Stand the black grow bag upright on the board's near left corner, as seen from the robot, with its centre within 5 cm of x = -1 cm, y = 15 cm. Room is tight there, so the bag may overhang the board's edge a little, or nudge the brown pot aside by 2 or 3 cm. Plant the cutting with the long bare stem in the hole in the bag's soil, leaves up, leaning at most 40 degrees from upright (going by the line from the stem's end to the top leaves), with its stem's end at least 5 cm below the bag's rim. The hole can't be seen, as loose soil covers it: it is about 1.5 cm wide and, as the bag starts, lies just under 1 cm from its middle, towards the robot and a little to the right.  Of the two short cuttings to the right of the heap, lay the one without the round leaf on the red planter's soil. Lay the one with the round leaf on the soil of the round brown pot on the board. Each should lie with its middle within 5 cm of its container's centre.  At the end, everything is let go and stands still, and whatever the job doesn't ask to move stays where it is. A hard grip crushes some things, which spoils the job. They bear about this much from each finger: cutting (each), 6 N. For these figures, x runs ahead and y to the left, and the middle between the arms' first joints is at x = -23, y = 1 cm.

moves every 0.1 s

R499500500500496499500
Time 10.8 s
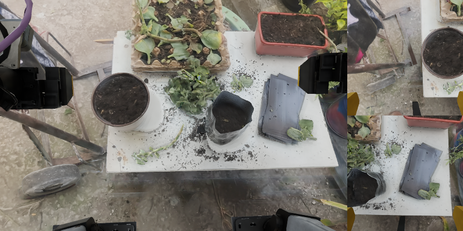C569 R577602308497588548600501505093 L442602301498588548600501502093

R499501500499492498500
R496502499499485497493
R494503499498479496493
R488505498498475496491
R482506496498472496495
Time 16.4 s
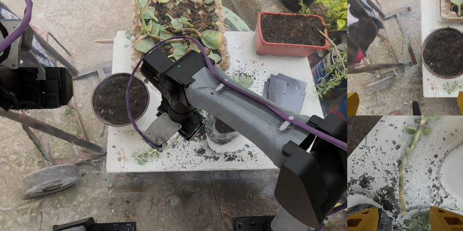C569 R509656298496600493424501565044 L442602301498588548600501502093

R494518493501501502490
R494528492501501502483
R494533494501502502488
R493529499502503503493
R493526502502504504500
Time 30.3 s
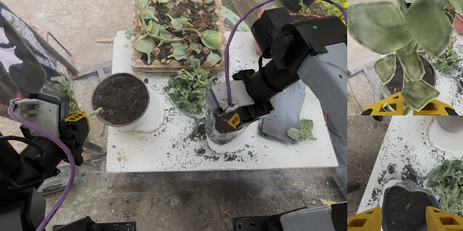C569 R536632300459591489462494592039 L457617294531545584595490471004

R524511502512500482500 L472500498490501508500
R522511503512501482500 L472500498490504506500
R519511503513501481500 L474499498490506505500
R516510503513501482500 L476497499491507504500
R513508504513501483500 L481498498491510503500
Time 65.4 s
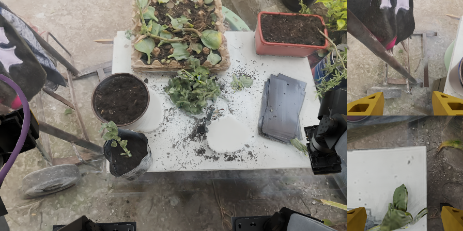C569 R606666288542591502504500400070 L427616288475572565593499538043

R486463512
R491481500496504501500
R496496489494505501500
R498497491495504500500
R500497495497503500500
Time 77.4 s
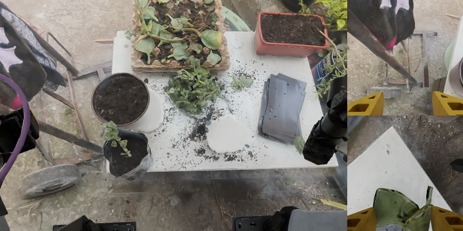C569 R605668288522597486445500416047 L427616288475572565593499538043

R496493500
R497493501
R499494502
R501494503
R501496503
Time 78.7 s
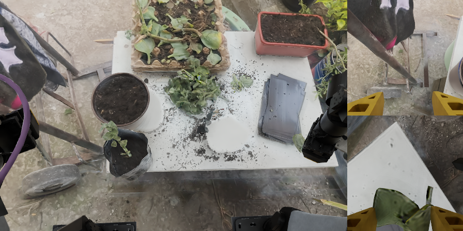C569 R602664290524597491450504414047 L427616288475572565593499538043

R505486528504477487500
R508484537505476485500
R511486533504482487500
R512485538505484487500
R512486542504484487500
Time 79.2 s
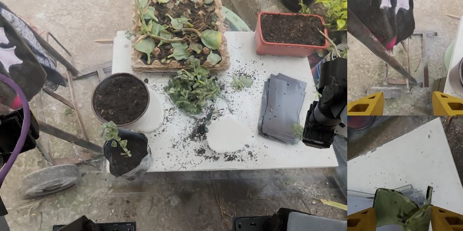C569 R601658300534594503472514405047 L427616288475572565593499538043

R510488546503483487500
R510490549502483488500
R510491550501484488500
R510490552501484488500
R509493540501488489500
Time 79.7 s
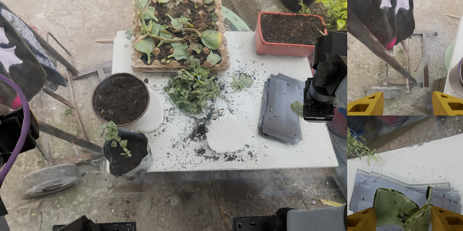C569 R601652317540591514492518402047 L427616288475572565593499538043

R509494540501488489500
R509494542500488489500
R509493551500486489500
R509496541500489490500
R509497540500489490500
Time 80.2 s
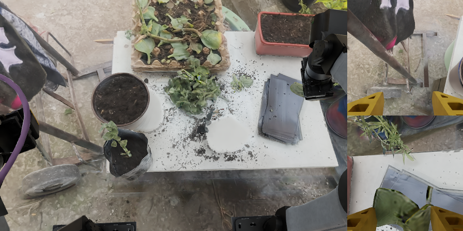C569 R601648330543588520506520402047 L427616288475572565593499538043

R508496542500488489500
R508494552500486489500
R507498541500489490500
R507499541499488490500
R507499543498488489500
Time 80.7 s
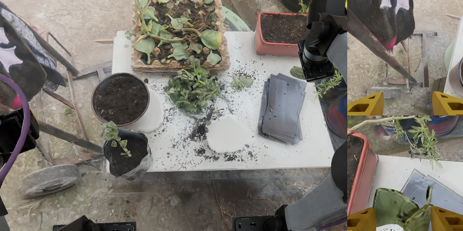C569 R601645344545585527520520404047 L427616288475572565593499538043

R507497552498486489500
R507501539498489490500
R506504536496488490500
R507504538495487490500
R506502549495485489500
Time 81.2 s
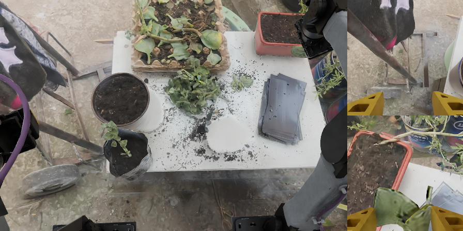C569 R601640360546582535535519408047 L427616288475572565593499538043

R505506537495488490500
R504510534493486490500
R504510536492484489500
R505509540493484490500
R504512541492481489500
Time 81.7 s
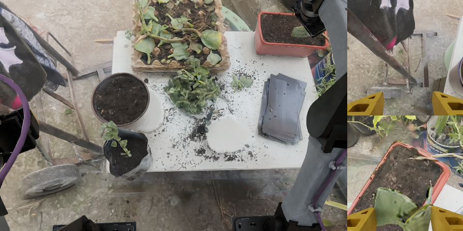C569 R602637375546579541551514415047 L427616288475572565593499538043

R502516538490478489500
R501520533489475489500
R500524527488473490500
R500534516490479493500
R502538512493486495500
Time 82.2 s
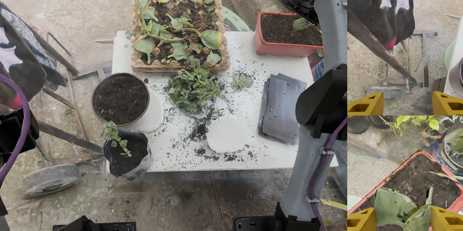C569 R601640383543579544572500430047 L427616288475572565593499538043

R503541511496491497500
R503530512501494497500
R505519515505496498500
R505512515506497498500
R505504516508498498500
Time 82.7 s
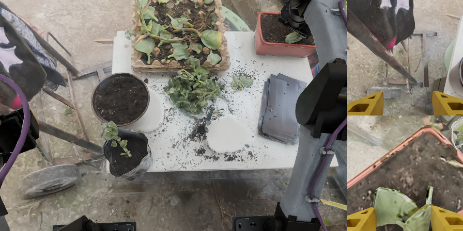C569 R600652382541582540575494434047 L427616288475572565593499538043

R506502515508498498500
R506505513506499498500
R506504512506499498500
R505501512506499498500
R505501511506499498500
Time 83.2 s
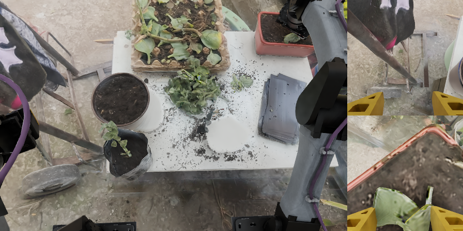C569 R600654383541581541575495434047 L427616288475572565593499538043

R505500510506499498500
R506500510505499498500
R506498510505499498500
R506496510505499498500
R505497509505499498500
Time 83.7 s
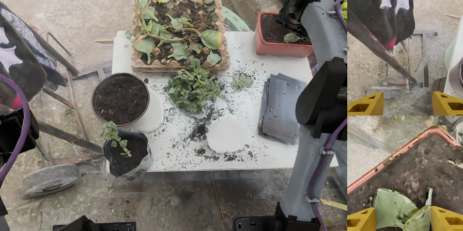C569 R600655384541580543576496435047 L427616288475572565593499538043

R505498507504499499500
R505498505503500499500
R504495504
R503496502
R501497501
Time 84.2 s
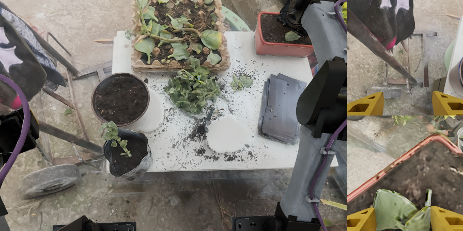C569 R601655385542579545576497435047 L427616288475572565593499538043

R500498500
R500498500
hold
hold
hold
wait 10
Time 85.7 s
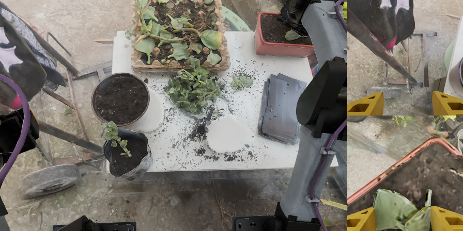C569 R601654386542578546576497435047 L427616288475572565593499538043

hold
hold
hold
hold
hold
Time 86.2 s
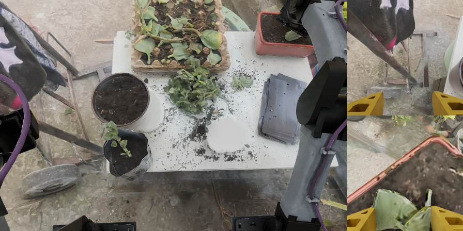C569 R601655385542579545576497435047 L427616288475572565593499538043

R500500500500500500511
R500500500500500500511
R500500500500500500507
hold
hold
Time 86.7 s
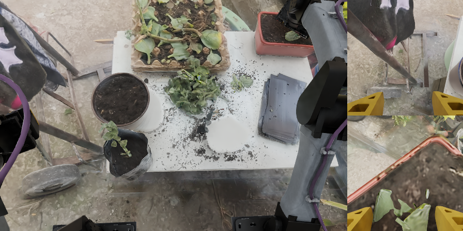C569 R601655385542579545576497435057 L427616288475572565593499538043

hold
R500492500
R500483500
R499476500505499500500
R499478498508498499500
R496487494513496499506
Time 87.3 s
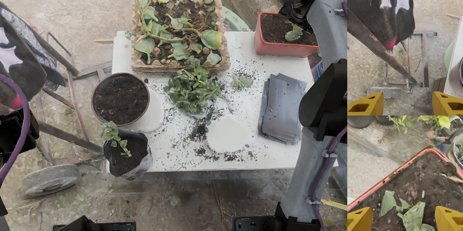C569 R601648384542577548576499435058 L427616288475572565593499538043

R493489496520494498506
R488490498526492498507
R484487502531490498500
R477485501533488497507
R471484498534486497505
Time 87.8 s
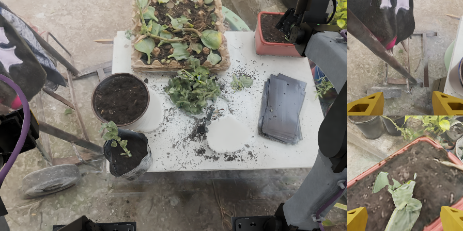C569 R599649375540564566580511440069 L427616288475572565593499538043

R465484493530485497509
R458483490527484497507
R456483489523483497500
R457487484517483497506
R459492481511483497506
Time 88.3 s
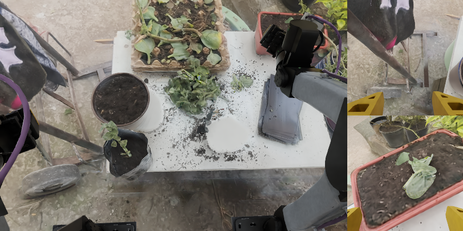C569 R587650366531548582588519456080 L427616288475572565593499538043

R459496477507483497500
R468497485505487498500
R467503483500486498500
R465508479495486498500
R466512475492486498500
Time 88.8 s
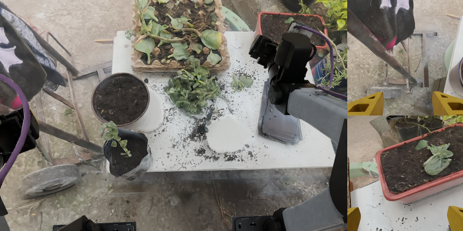C569 R577648359522547586593517467082 L427616288475572565593499538043

R465517472486485498500
R467524471481485498500
R474526475482488498500
R475528476480488498500
R477524478479488498500
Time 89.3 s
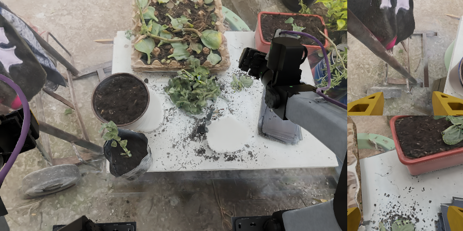C569 R569653351514562577596509475082 L427616288475572565593499538043

R480516483483489499500
R480512486483489499500
R481513486483490500500
R481513486483491500500
R482516486482491500500
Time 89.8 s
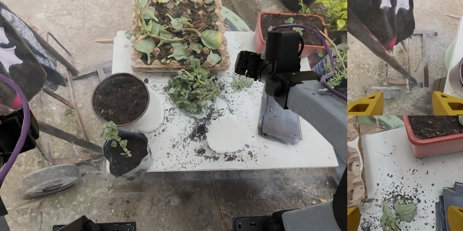C569 R566653347510574567598504481082 L427616288475572565593499538043

R483521486480491499500
R485525486478491499500
R486531486474491499500
R487536484470491499500
R488533484475493500500
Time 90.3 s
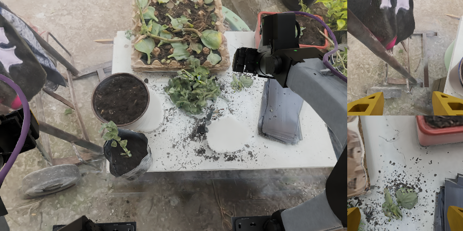C569 R564653347509585552599499486082 L427616288475572565593499538043

R489530483481494500500
R490527483486495501500
R490523488490495501500
R490521493492496502500
R490520495493496502500
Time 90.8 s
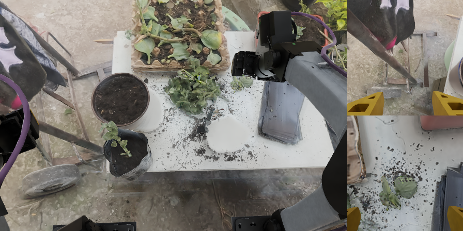C569 R563657344508590543599497488082 L427616288475572565593499538043

R491517496494496501500
R494510497497497501500
R497503499
hold
hold
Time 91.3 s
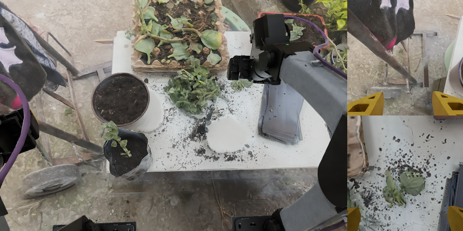C569 R561660343505592539600498492082 L427616288475572565593499538043

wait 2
R501509502
R501518503
R500528504
R501535502
R501534501
R501527503
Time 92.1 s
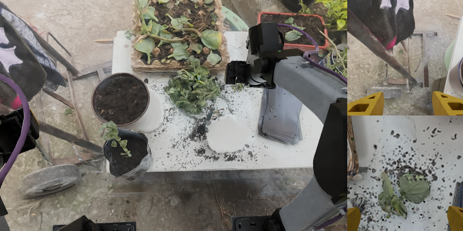C569 R561668344505592538600498492082 L427616288475572565593499538043

R500520504
R501517503
R501517501
R501518500
R501518499
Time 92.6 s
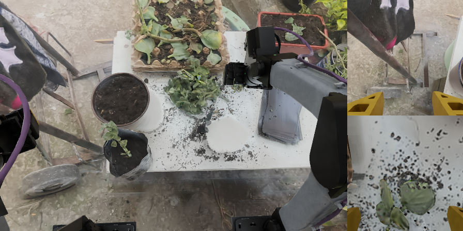C569 R561672346505591540600498492082 L427616288475572565593499538043

R502519498
R502517498
R502514498
R502511497
R502510497
